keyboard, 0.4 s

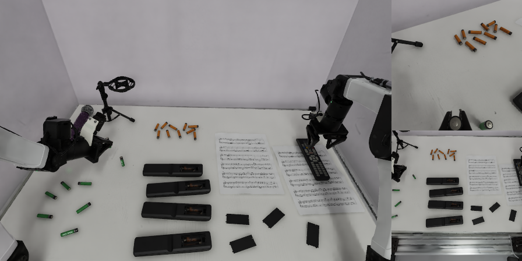R 442 588 612, 0 100 2, -100 0 -3, 62. L -290 579 601, 49 48 73, 83 0 -56, 10. Camera 670, 1 65 76, 100 -2 0

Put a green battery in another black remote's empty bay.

R> f1 w1 L> d11 f9 s16 k11 e5 j8 x4
